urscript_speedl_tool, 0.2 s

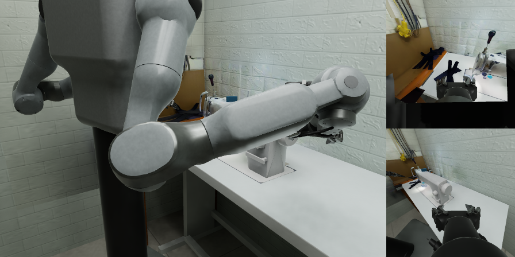R 319 276 733, 19 59 78, 97 1 -25, 89. L -98 319 1282, 55 59 59, 76 -8 -64, 73. Camera 483, 0 31 95, 100 0 0

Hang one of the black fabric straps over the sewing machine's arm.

speedl(in_tool([0.000, 0.000, 0.000, 0.00, 0.00, 0.00]), a=5) # right
rq_move(0) # right
speedl(in_tool([-0.004, -0.020, 0.086, 0.10, -0.39, -0.07]), a=5) # left
rq_move(71) # left
